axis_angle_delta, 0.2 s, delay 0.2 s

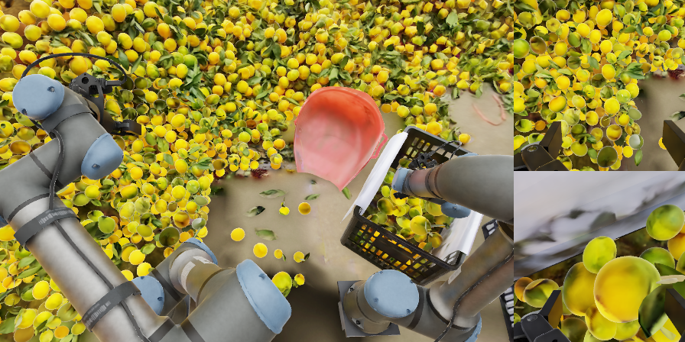R 409 -552 198, 25 25 -94, 52 -85 -8, 88. L 378 376 609, 47 -2 -88, 0 -100 2, 87. Camera -159 30 1239, 55 -2 -84, -3 -100 0

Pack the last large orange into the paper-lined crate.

right position: -2.8 4.5 8.8; rotation: -0.21 0.12 0.97 20.1
